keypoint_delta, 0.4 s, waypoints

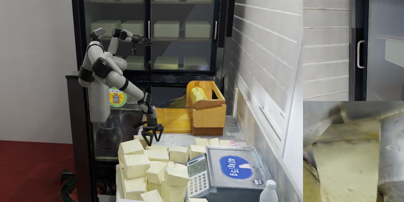R 12 778 1490, 8 97 -22, 48 16 86, 89. L -13 363 2199, 93 29 23, -24 1 97, 89. Camera 857, 0 34 94, 100 0 0

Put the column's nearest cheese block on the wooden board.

R501533493498501500499500500 L499500502501500500501500500
